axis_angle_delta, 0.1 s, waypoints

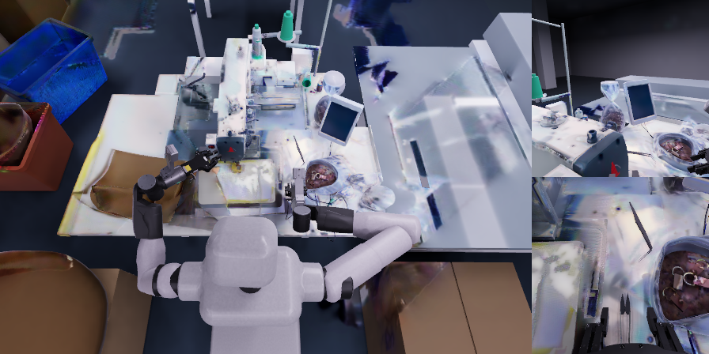R 423 -160 83, 77 1 -64, 1 -100 0, 46. L 467 153 255, 58 -81 -9, -81 -58 0, 19. Camera -109 -28 1208, 45 -1 -89, 1 -100 1

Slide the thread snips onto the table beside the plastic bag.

done
